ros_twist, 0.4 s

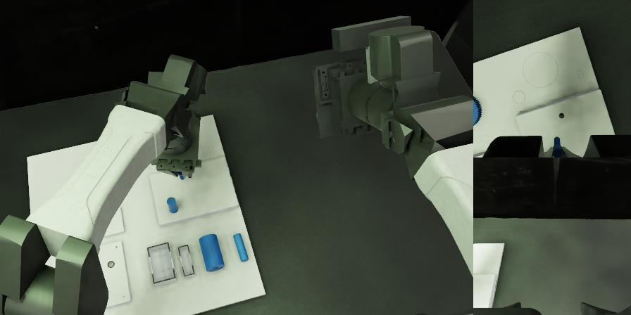R 340 -254 227, 75 0 -66, -1 -100 -1, 74. L 379 11 85, 30 -7 -95, -29 -96 -3, 10. Camera -2 -2 819, 46 -11 -88, -25 -97 -1

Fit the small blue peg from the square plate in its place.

right_twist: {linear: {x: 0.000, y: 0.000, z: 0.000}, angular: {x: 0.00, y: 0.00, z: 0.00}}
right_gripper: {position: 0.074}
left_twist: {linear: {x: -0.124, y: 0.148, z: 0.025}, angular: {x: 0.37, y: -0.07, z: 0.31}}
left_gripper: {position: 0.000}
